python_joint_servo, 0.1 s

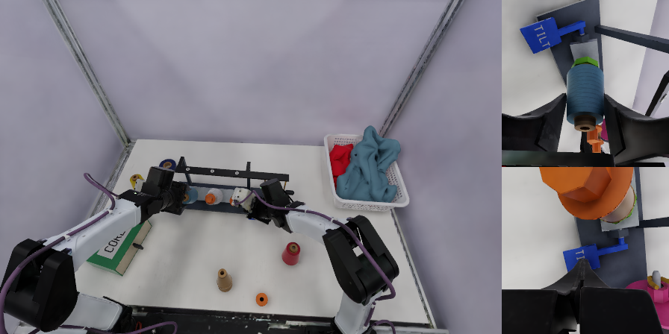R joints 31 105 60 -2 -18 -43, 372 -49 46, 40 60 -69, 92 -25 31, 0. L joints -16 85 56 -22 -12 -91, 383 194 118, 64 4 -77, 76 -20 62, 52. Camera -73 -54 849, 63 3 -77, 5 -100 0
right.servo_j([0.547, 1.831, 1.043, -0.030, -0.319, -0.752])
right.gripper.move(0.000)
left.servo_j([-0.286, 1.489, 0.979, -0.387, -0.214, -1.591])
left.gripper.move(0.052)

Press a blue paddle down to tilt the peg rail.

right.servo_j([0.542, 1.835, 1.058, -0.063, -0.325, -0.753])
left.servo_j([-0.275, 1.530, 0.947, -0.289, -0.200, -1.589])
left.gripper.move(0.012)
